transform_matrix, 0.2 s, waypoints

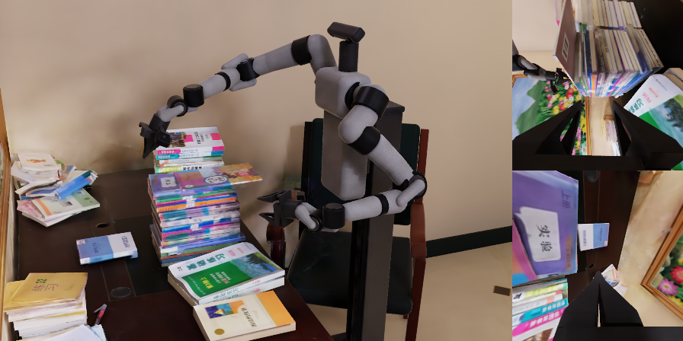R 613 -164 343, 45 -6 -89, 89 4 45, 0. L 303 76 215, 60 -79 -14, -8 12 -99, 50. Camera 922 1696 967, -33 -88 -34, -94 35 0
right matrix: -0.006 0.891 0.454 0.613 0.998 0.035 -0.055 -0.164 -0.065 0.453 -0.889 0.343; gripper: 0.000
left matrix: -0.795 -0.076 0.602 0.303 -0.607 0.116 -0.787 0.076 -0.010 -0.990 -0.138 0.215; gripper: 0.050

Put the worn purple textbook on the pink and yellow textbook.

right matrix: -0.004 0.891 0.454 0.613 0.998 0.033 -0.056 -0.164 -0.065 0.453 -0.889 0.343
left matrix: -0.867 -0.025 0.498 0.275 -0.499 0.044 -0.866 0.041 -0.001 -0.999 -0.051 0.250
